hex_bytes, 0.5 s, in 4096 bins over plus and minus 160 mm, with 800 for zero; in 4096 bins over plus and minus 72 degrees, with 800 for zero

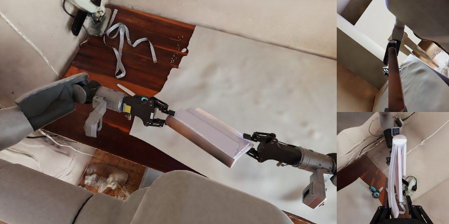R 215 514 106, -95 -3 31, 22 -77 60, 26. L 1 505 174, 95 4 -30, -22 77 -60, 26. Camera 756, 0 94 35, 100 0 0

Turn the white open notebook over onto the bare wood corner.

7FB80380480380240EFFF8007FE8047FE7FFBEAFFF
